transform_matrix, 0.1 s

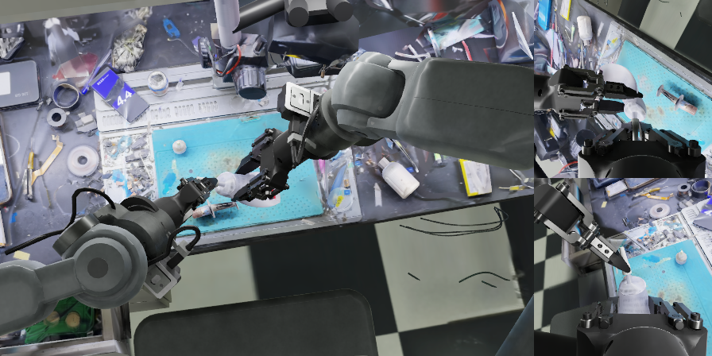R 392 -14 104, -11 59 -80, 95 -18 -26, 41. L 392 24 136, 46 -46 -76, -38 67 -64, 12. Camera 115 -22 1209, 25 -3 -97, -13 -99 0
right matrix: 0.300 0.947 -0.111 0.392 0.790 -0.182 0.586 -0.014 0.535 -0.264 -0.803 0.104; gripper: 0.041
left matrix: -0.801 -0.382 0.461 0.392 -0.584 0.671 -0.457 0.024 -0.135 -0.635 -0.761 0.136; gripper: 0.012

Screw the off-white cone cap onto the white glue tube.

right matrix: 0.301 0.947 -0.110 0.391 0.789 -0.182 0.586 -0.014 0.535 -0.263 -0.802 0.104; gripper: 0.000
left matrix: -0.800 -0.384 0.461 0.392 -0.585 0.670 -0.457 0.021 -0.134 -0.635 -0.761 0.132; gripper: 0.000
